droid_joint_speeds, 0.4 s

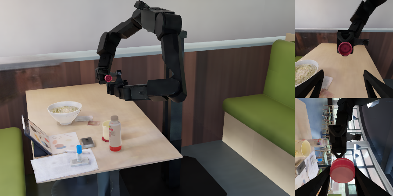R joints -42 45 99 -89 37 -44 -36, 393 -63 273, -9 99 10, 1 -10 100, 40. L joints 10 -40 -45 99 25 -41 15, 383 43 268, 12 -99 0, -99 -12 0, 70. Torso joints 0. Base. Camera 793 1915 879, -29 -89 -34, -95 31 0

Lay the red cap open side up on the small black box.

[0.00, 0.00, 0.00, 0.00, 0.00, 0.00, 0.00, 1.00, 0.04, 0.06, -0.03, 0.00, 0.02, -0.02, -0.08, 0.29, 0.000, 0.000, 0.000, 0.000]
